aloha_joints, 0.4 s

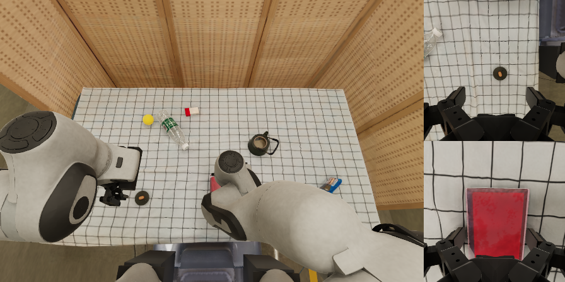R joints 25 14 2 -150 -3 164 72, 381 -51 20, 0 -1 -100, -100 -5 0, 85. L joints -1 -41 -1 -153 -1 112 44, 327 238 304, -1 -1 -100, -100 1 1, 85. Camera 230 -1 862, 38 1 -93, 4 -100 0
[-0.014, -0.715, -0.011, -2.676, -0.015, 1.952, 0.773, 1.00, 0.439, 0.247, 0.035, -2.616, -0.051, 2.864, 1.251, 1.00]

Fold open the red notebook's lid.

[-0.014, -0.715, -0.011, -2.676, -0.015, 1.952, 0.773, 1.00, 0.428, 0.245, 0.045, -2.621, -0.034, 2.867, 1.233, 0.82]
